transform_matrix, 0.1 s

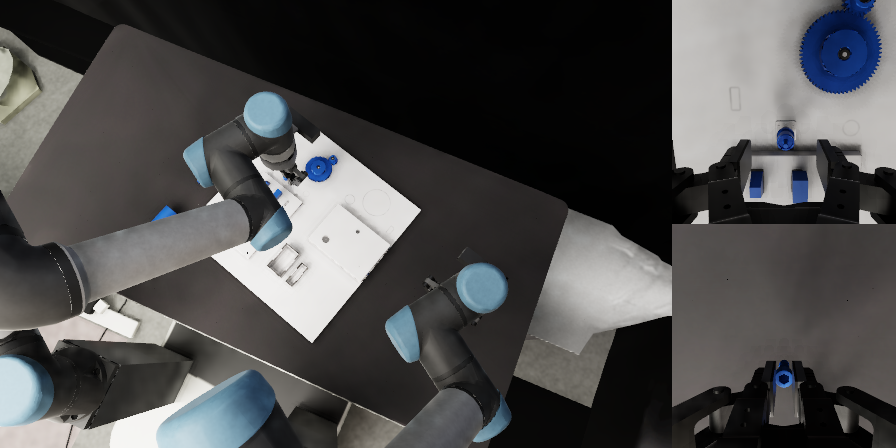R 446 -401 66, 0 0 -100, -29 -96 0, 11. L 581 23 60, 0 1 -100, -30 -95 -1, 45. Camera 269 -231 1130, 22 9 -97, 39 -92 0
right matrix: 0.956 -0.294 0.001 0.446 -0.294 -0.956 0.001 -0.401 0.001 -0.002 -1.000 0.066; gripper: 0.011
left matrix: 0.955 -0.297 -0.002 0.581 -0.297 -0.955 0.007 0.023 -0.004 -0.006 -1.000 0.060; gripper: 0.045

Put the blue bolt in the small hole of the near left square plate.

right matrix: 0.956 -0.293 0.001 0.445 -0.293 -0.956 0.002 -0.401 0.000 -0.002 -1.000 0.066; gripper: 0.000
left matrix: 0.955 -0.297 0.006 0.583 -0.297 -0.955 0.000 0.020 0.006 -0.002 -1.000 0.068; gripper: 0.044
